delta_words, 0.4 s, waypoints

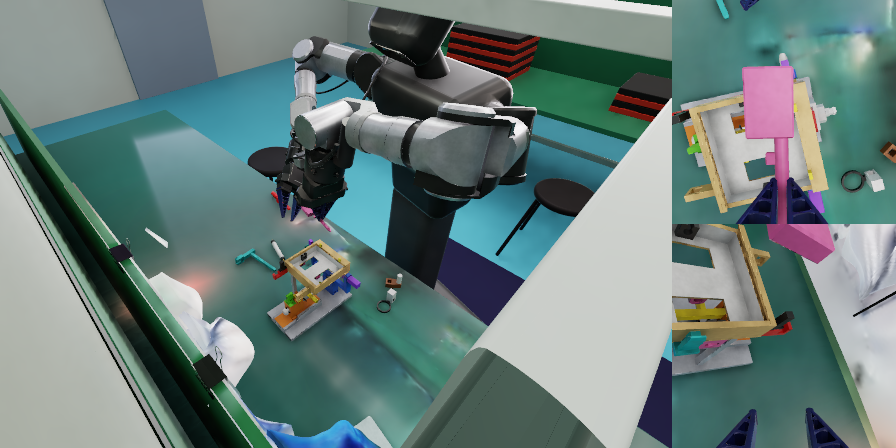R -133 645 778, -10 47 -88, -71 -65 -27, 29. L -40 575 691, -13 97 22, 86 0 52, 7. Camera 871, 0 65 76, 100 0 0

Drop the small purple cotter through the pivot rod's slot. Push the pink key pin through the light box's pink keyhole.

R right 22 up 18 away 8 tipnear 13 ccw 7 tipleft 20 open 1 L right 0 close 7
